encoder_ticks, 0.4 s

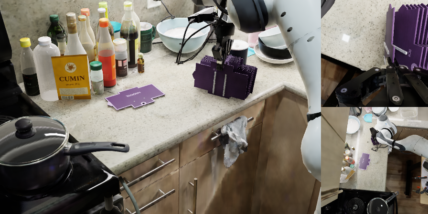R joints -8 46 -27 -76 26 112 119, 644 -317 108, -3 10 -99, 37 -92 -11, 3. Camera -243 638 764, 66 -52 -54, -62 -78 0
1955,2572,1736,1182,2349,3327,3402,3

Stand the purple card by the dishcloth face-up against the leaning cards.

1957,2565,1734,1176,2348,3326,3402,14
